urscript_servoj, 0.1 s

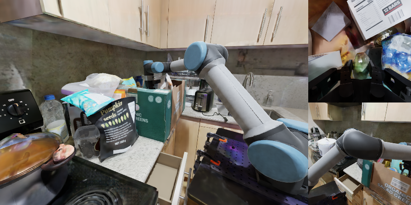R joints -207 -41 50 -95 -93 150, 761 -243 595, -9 -1 -100, -7 100 0, 35. Camera 220 575 885, 50 -81 -31, -85 -53 1
servoj([-3.6053, -0.7109, 0.8717, -1.6552, -1.6153, 2.6096])
rq_move(150)

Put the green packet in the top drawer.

servoj([-3.6228, -0.7701, 0.9251, -1.6741, -1.5831, 2.5669])
rq_move(215)
